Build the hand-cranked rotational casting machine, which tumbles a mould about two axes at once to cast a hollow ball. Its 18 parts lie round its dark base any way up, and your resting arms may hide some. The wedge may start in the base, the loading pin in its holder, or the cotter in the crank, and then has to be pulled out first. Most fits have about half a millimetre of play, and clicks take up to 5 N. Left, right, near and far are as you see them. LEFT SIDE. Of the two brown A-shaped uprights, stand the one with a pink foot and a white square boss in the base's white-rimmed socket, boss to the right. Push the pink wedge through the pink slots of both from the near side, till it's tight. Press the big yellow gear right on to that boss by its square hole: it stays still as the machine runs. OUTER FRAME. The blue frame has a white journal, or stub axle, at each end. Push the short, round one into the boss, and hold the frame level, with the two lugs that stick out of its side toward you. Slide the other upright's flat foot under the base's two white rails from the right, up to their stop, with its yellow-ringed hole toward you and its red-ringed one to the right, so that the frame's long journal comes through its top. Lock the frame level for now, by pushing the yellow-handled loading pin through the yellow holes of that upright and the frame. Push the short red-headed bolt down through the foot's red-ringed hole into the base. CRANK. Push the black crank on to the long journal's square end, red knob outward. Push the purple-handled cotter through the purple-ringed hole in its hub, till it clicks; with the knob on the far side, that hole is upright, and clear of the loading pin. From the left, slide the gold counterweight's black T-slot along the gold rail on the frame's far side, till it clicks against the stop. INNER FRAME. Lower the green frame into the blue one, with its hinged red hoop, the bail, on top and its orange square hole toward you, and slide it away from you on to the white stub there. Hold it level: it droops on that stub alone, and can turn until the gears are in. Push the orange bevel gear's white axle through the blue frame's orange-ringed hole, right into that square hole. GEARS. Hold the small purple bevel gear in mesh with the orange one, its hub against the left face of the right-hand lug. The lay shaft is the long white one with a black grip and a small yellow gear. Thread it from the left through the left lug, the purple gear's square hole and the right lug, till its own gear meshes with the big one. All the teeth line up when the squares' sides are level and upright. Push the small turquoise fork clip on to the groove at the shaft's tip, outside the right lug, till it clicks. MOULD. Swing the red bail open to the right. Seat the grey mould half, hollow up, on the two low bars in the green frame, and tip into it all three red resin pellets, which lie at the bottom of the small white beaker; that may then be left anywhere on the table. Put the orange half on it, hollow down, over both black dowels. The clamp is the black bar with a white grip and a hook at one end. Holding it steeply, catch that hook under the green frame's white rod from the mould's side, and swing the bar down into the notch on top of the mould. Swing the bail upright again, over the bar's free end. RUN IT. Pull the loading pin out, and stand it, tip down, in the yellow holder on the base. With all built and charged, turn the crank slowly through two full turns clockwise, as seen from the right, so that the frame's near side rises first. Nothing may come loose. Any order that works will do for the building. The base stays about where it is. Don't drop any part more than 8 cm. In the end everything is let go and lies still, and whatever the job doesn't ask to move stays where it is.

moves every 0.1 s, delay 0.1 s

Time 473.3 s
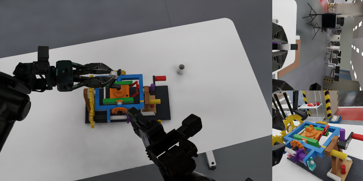C568 R493716317451562561529578444030e590709237 L483695343598516509510494401014e399681254

R478503500502494495500 L483518503505501497490
R480503500502494495500 L484519502504501498490
R484502501502495496500 L487517503503501499490
R488502501502496497500 L490512503
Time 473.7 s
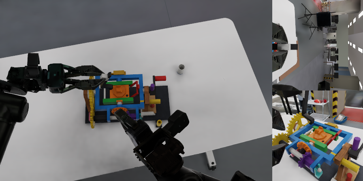C568 R485718317450564559539577449030e585710242 L476701344599512507507501400014e402685254

R492501500501498498500 L494509502501500499490
R493501500501499498500 L496508501
R492501500501498498500 L497509500
R492501500 L497509500
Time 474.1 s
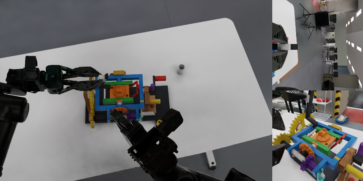C568 R481718317451564558543576452030e583711245 L474704344599511507507503400014e404686255

R493501501501498499500 L497509500
R493501500 L498509500
R494501500501499499500 L498508500
R496500500e499498507 L499505500
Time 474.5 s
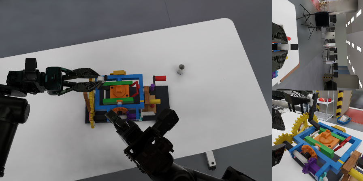C568 R479719317450565558545576454030e581711246 L473707344599511507507503400014e405686255

Re501497507 L499503500
hold
hold
hold
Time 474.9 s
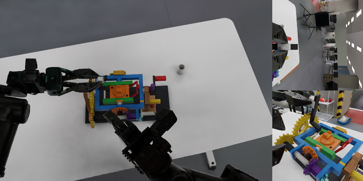C568 R478719317450565558546576454030e581711247 L473708344599511507507503400014e406687256

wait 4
L501503499499502500490
L501506498498504499490
L500503500
L500503502
L500503501
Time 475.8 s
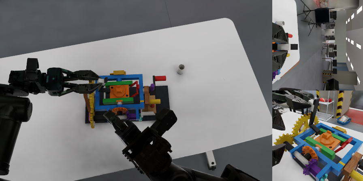C568 R478719317450565558546576454030e581711248 L473710344599510504504501400014e409687258

L500505500
L500505500
L500505500
L500506500
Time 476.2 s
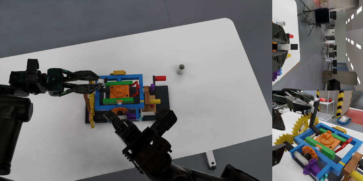C568 R478719317450565558546576454030e581711248 L473711344599510504504501400014e410687258

L498506500
L497506500
L498505500500500501490
L500503500500500503490
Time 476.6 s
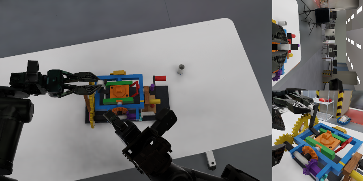C568 R478719317450565558546576454030e581711248 L472714344599510504504501400014e411687259

L502501500500500505490
L502499501500500506490
L504498500500500508490
L505498500500500511490
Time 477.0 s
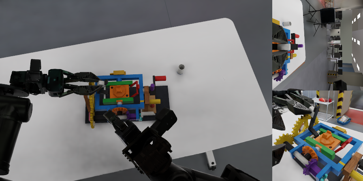C568 R478719317450565558546576454030e581711248 L473715344598518504504500400014e408686258

L504497499501501507490
L502497499
hold
hold
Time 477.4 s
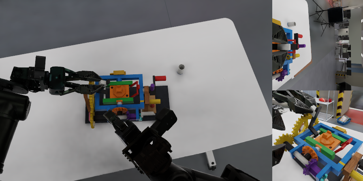C568 R478719317450565558546576454030e581711248 L474714344597525504503501400014e405684257

hold
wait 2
L505500500500500506490
L509500500500500512490
L512497499500501515490
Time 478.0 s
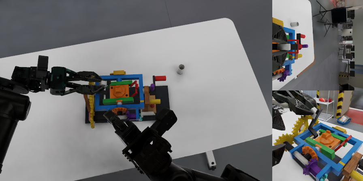C568 R478719317450565558546576454030e581711248 L475715344595531504504500400014e404683257

L513498499500500515490
L513500499501501515490
L512501499501501515490
L512501500500500515490
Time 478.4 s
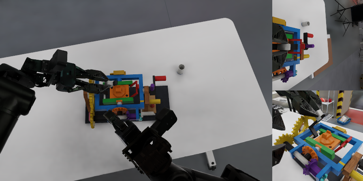C568 R478719317450565558546576454030e581711248 L480716344586551504504501400014e401677259

L512502500500501515490
L512503500500501515490
L511503500500500515490
L507501500501500509490
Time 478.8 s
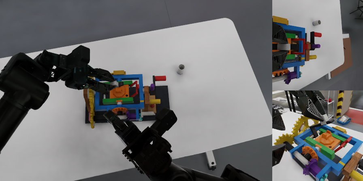C568 R478719317450565558546576454030e581711248 L484718344573569503504500400014e404671264

L506501500501501508490
L505505501500500510490
L508502500500501510490
L507502500500500509490
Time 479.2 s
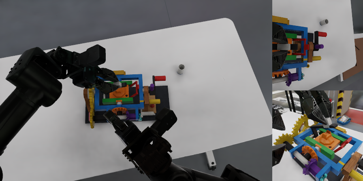C568 R478719317450565558546576454030e581711248 L486720345563578503504501400014e407667267

L506503500500500509490
L507504500500500509490
L505502500500500506490
L502500499
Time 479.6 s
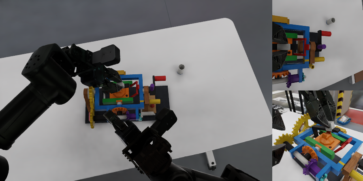C568 R478719317450565558546576454030e581711248 L489721345553585503504501400014e412664271

hold
hold
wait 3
L502501500500501504490
L503503500500501508490
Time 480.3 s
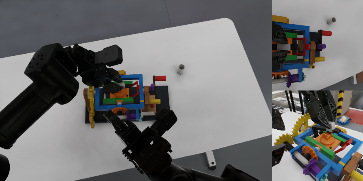C568 R478719317450565558546576454030e581711248 L489721344551586503504501400014e413663272

L505503501500501508490
L504504501500500507490
L503504501500499506490
L503504500500500506490
